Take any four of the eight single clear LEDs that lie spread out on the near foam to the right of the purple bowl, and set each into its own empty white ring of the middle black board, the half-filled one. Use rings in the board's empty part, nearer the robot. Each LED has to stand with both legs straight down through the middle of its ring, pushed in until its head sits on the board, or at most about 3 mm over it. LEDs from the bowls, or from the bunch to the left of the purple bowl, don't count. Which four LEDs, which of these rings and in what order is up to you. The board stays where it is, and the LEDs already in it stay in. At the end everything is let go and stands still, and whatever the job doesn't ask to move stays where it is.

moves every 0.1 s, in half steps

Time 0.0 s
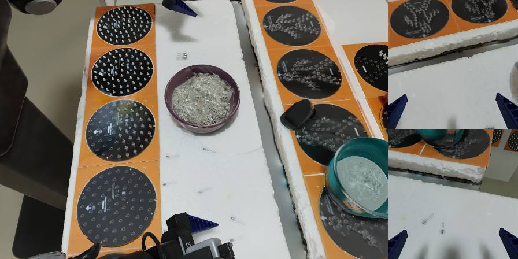C563 R513629254576560527535498406104e400598217 L502627413580558486482501402104e389614415

R500504502500500498460 L487502485494508504460
R500510502502500496460 L473504473488516508460
R500516504502500496460 L461512470486518509460
R500520502502502496460 L457516462486518511460
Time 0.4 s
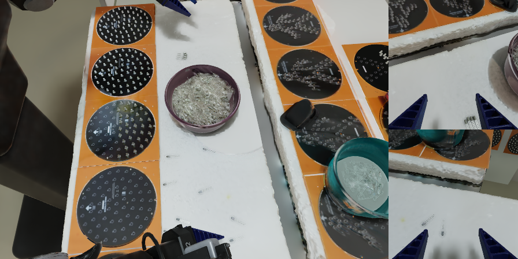C563 R513630255578557527534498406050e399600218 L496629406575560471471491405049e387613417

R500520504502500496460 L452518458488516512460
R498522504502500498473 L450518456488514510468
R498516502502500498488 L463514468492510506483
R498514504 L465514467492510506495
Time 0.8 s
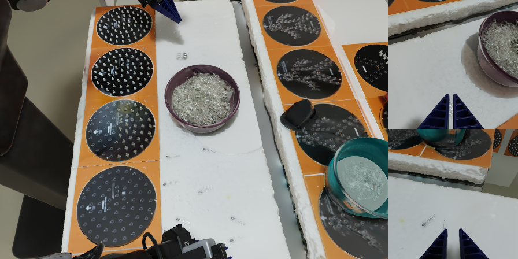C563 R513633255579555528534499406015e396602220 L487632398568561460462482409007e383613416

R500516504500500498500 L456518456490512506500
R500518504500500496500 L456520458490512506500
R500518502 L456520456490512508500
R500520502502502498500 L452520452490514508500
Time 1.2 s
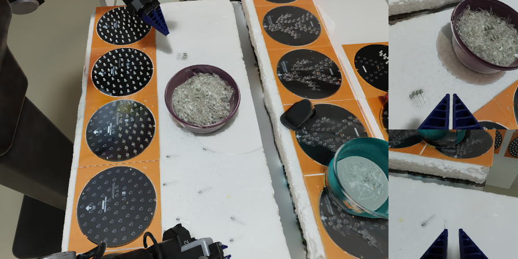C563 R514636256580553528534499406014e395603222 L478635389561560449455474415006e377613413

R500518504 L452520450492514508500
R498520504502500498500 L452520452492512508500
R500518504 L450520448490512508500
R498520504502500498500 L448522450490512508500
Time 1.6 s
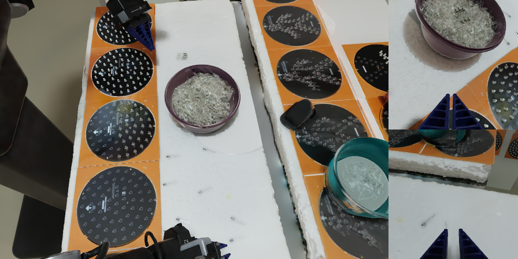C563 R514640257581551528534499406014e393605224 L468639379553560440449466421006e372614410

R500518504 L450520450490514508500
R498520502502502498500 L450520450488514508500
R500518504 L452520452490512506500
R498520504502500498500 L450522452490512508500
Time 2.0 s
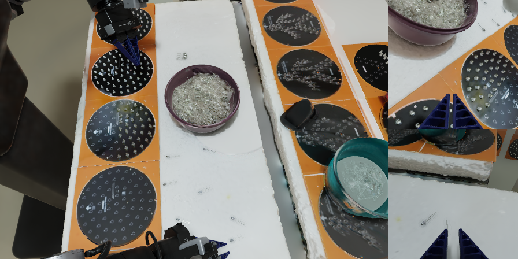C563 R514643258582549529533500406014e392607226 L458643369545557431444458429006e367613406

R500518504500500496500 L448520448488514508500
R498520502500500498500 L456518454490512508500
R500518504502500496500 L454518456490514510500e484492501
R500518504 L452516454488516510500e486490505
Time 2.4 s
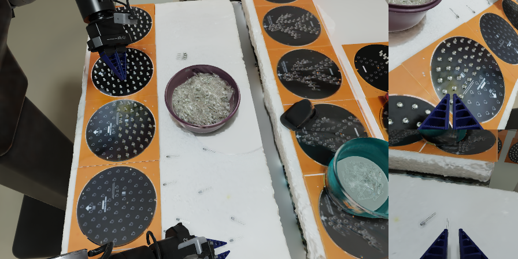C563 R514646258584546529533499406014e391607227 L449646359534553423439450439006e363613404

R498516504 L461514464490510508500
R498512502502500498500 L469510469492510506500
R500512502 L471508471492510506500
R498514502500500498500 L475508475492510506500
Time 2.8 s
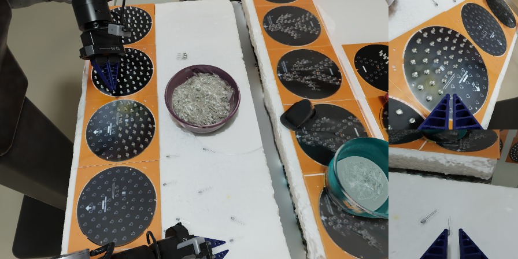C563 R514648259585545529533500406014e390608228 L442649353526550417437444446006e362612404

R500508502 L481506479492508506500
R498506500 L488504488496504504500
R498506500 L490502490496506502500e504496512
R500506502502500498500 L490502490496506502500e505496514
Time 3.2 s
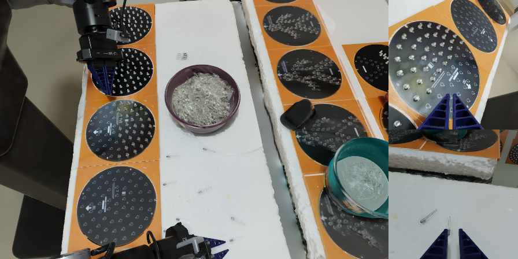C563 R514649259585544529533500406014e390608229 L440649350521547414436440451006e363612405

R500506502 L490502492496506504500
R498508500 L492500490496506502500
R498506500 L492502490496506502500
R498506502 L490500490496506504500
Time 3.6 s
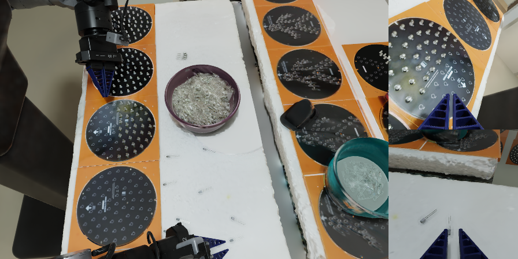C563 R514650259585543530533500405014e390608229 L438650349517545412435438456006e364612406

R498504502500500498500 L490500492496504504500
L496500496
R498504500
hold
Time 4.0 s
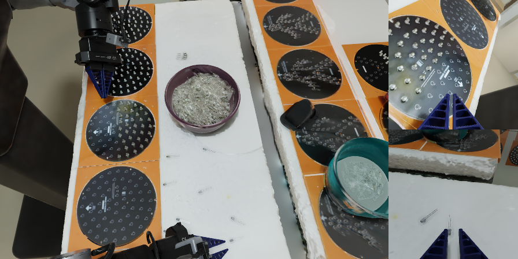C563 R514651259586542530533500405014e390609229 L437650348515544412436437457006e364612406

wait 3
R504512504500504500500
R508522508
R510522512502504500500
R508516508
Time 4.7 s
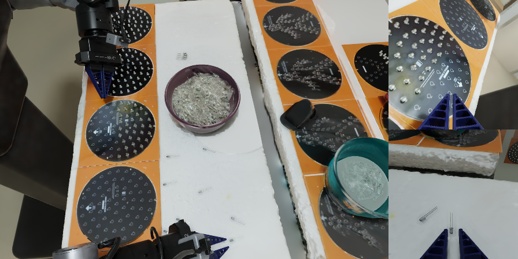C563 R515655261586542527530500405014e390611233 L437650348515544412436436457006e364612406

R506514508500502500500
R506508504
R506508504
R506510500
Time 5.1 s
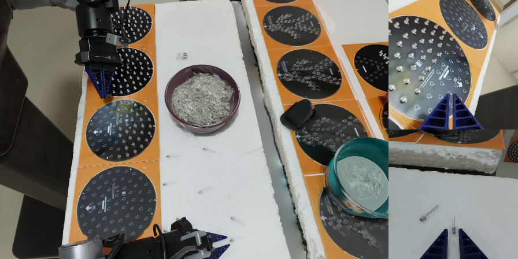C563 R516657262587542527529500404014e391613235 L437650348515544412436436457006e364612406

R506510500
R506508502
R504504502
hold
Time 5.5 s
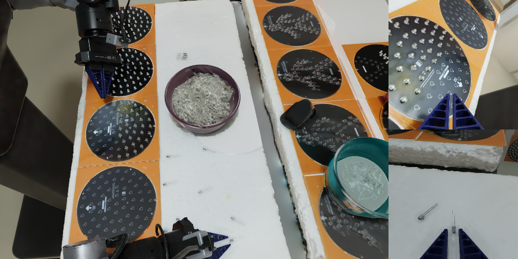C563 R517659262587543527529500404014e392613235 L437650348515544412436436457006e364612406

hold
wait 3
R504508500
R508518500500502500500
R506518502
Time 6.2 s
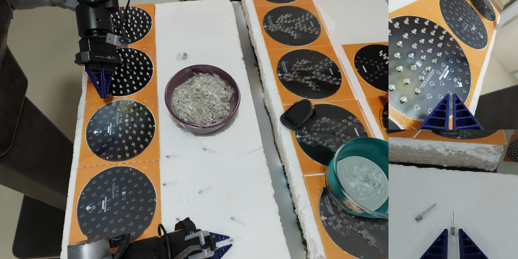C563 R518661262587542526529500404014e393613236 L437650348515544412436436457006e364612406

R506514502
R504510500
R502508500
R502504500500500500495
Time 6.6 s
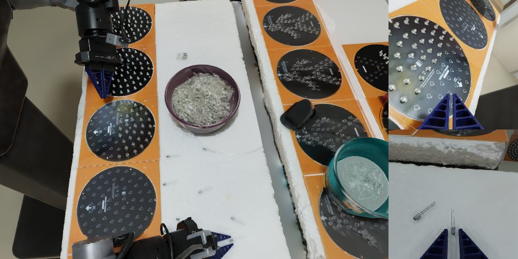C563 R519662262587542526529500404013e394614237 L437650348515544412436436457006e364612406

R500502500500500500495
R498502500500500500493
R498502500500500500494
R498502500500500502495
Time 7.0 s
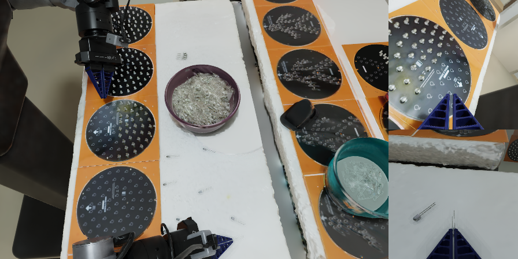C563 R519662262587542526529500404004e394614237 L437650348515544412436436457006e364612406

hold
hold
hold
R498494500500500500504
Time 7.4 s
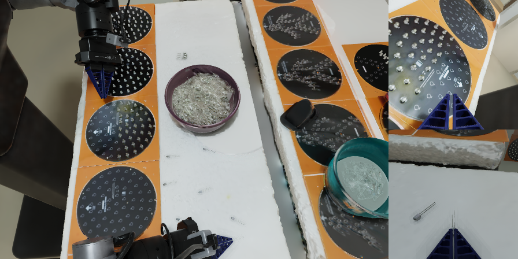C563 R519662262587542526529500404004e394614237 L437650348515544412436436457006e364612406

R498486500
R500470498
R504460498
R504472498
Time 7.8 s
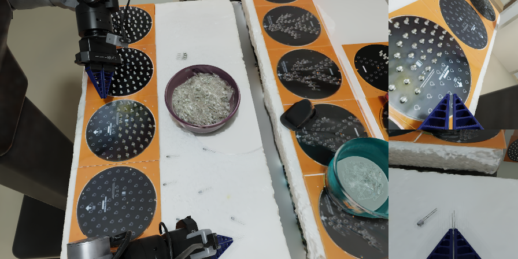C563 R518657262587543526529500404004e393614236 L437650348515544412436436457006e364612406

R502488500
hold
R502496500
R502496498
R502496498
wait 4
R490490508498502512500
R479482515497504526500
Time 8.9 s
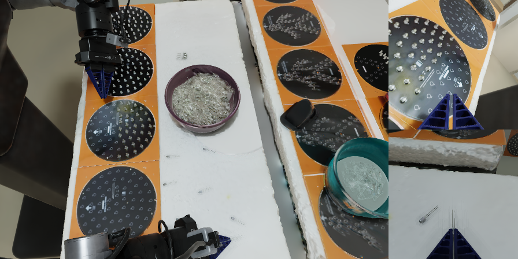C563 R516657263584549524528501404004e393614238 L437650348515544412436436457006e364612406

R471470527497504528500
R463470531495502528500
R454474540495502528500
R450476544493502526500
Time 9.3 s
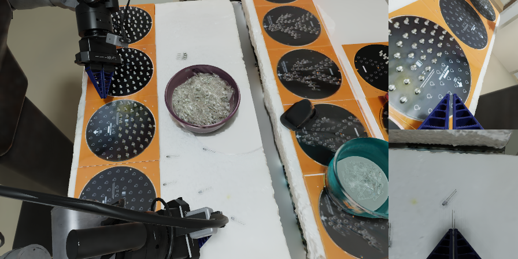C563 R507652269571567519524503403004e398616241 L437650348515544412436436457006e364612406

R467484535497500516500
R467486533497500514500
R450490538495502522500
R454486542497500518500
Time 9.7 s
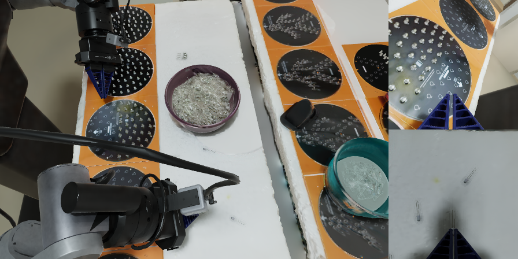C563 R498650276561577517522503403004e403618243 L437650348515544412436436457006e364612406

R456488540497500516500
R446492542497500520500
R448492544497500518500
R448492542497502518500e538496500
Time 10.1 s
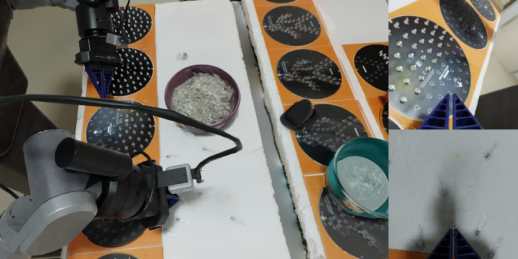C563 R487648284550585514519505402004e409618246 L437650348515544412436436457006e364612406

R444494546497500520500e549488486
R444496544495498518500
R467498529496498510500
R467500523494496512500e576442447
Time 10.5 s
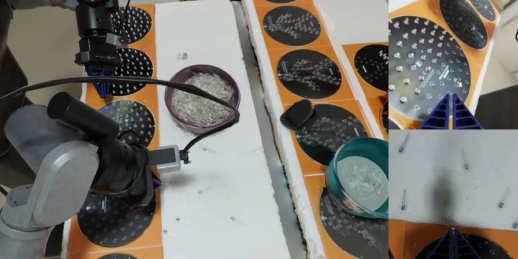C563 R477648291540591512518505402004e421611239 L437650348515544412436436457006e364612406

R448500538497500518500e598428456
R446498538493498518500
R467498525496498510500
R467500523496500510500e554464508
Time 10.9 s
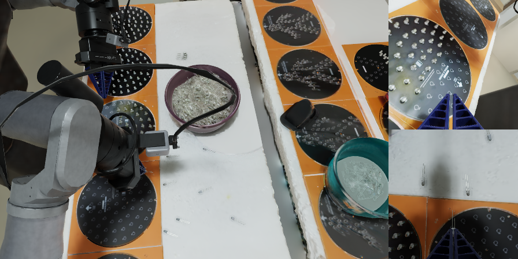C563 R468648298529595510516505401004e437601235 L437650348515544412436436457006e364612406

R449502534495502518500e567456519
R446500540493498518500
R471500525496498510500
R467502525498500512500
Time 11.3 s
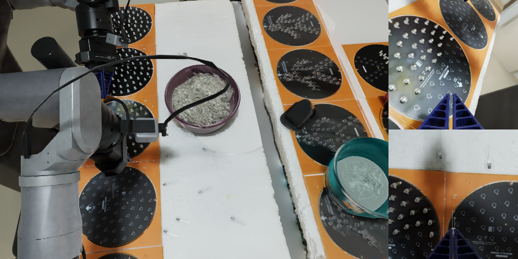C563 R458648305518598507515504401004e447595241 L437650348515544412436436457006e364612406

R449502534497502520500e539480538
R448500540495500520500e540482546
R450500540495500520500
R444500542495502522500
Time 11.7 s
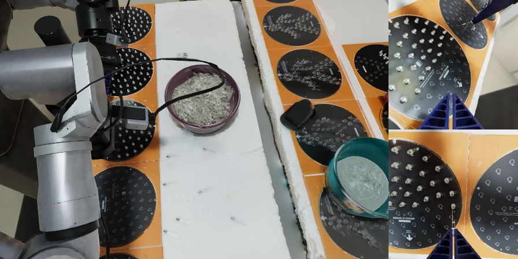C563 R447648313503600504513504401004e453594250 L437650348515544412436436457006e364612406

R455502532495502518500e524488541
R457502532495500522500e525482537
R453502534495502524500
R467502527497502516500
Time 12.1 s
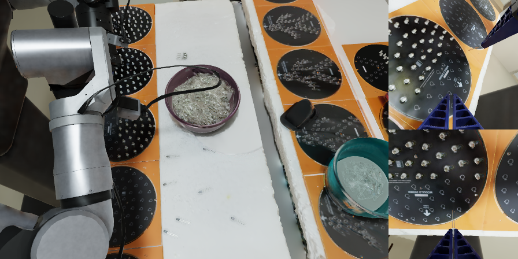C563 R437648320487599502511503401004e457592258 L437650348515544412436436457006e364612406

R471502521495502518500e515482523
R471502521495502520500e521474521
R479504517495502516500
R486504509498502510500
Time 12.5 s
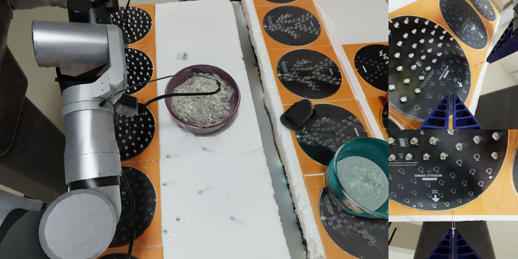C563 R432648324475597499509502400004e459590262 L437650348515544412436436457006e364612406

R488502510498502512500e514478509
R484502509497500518500e518470509
R494506506495500514500
R494506506496502512500
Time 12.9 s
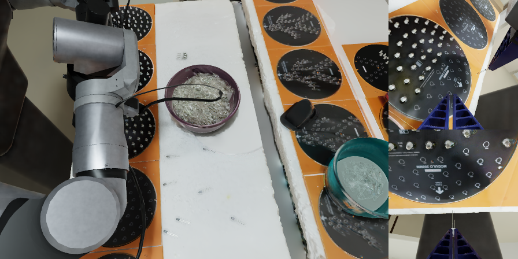C563 R429648325465594498508500400004e461586264 L437650348515544412436436457006e364612406

R496508506500500506500e510482504
R500512500e512476498
R504514496
R500510498
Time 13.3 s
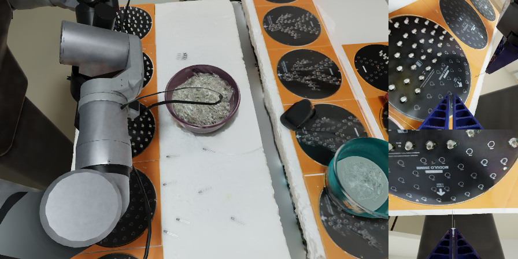C563 R429650326464593498508501400004e462584264 L437650348515544412436436457006e364612406

R500506500
hold
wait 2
R496510502498500502500
R494514502
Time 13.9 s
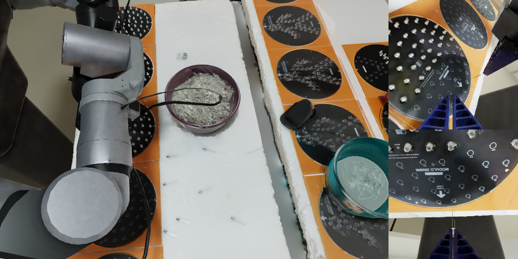C563 R428652326463593497508500400004e462585265 L437650348515544412436436457006e364612406

R494512500498500500500
R498510500e506490506
R498512500e506490504
R504512498
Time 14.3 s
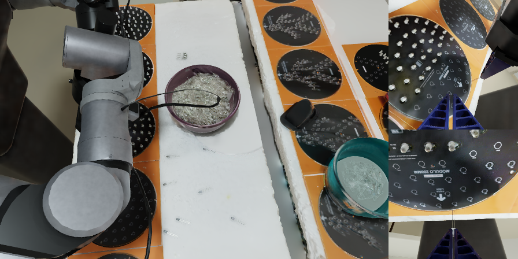C563 R427654326463593497508500400004e462584265 L437650348515544412436436457006e364612406

R502512498
R500508500
R498506500
hold
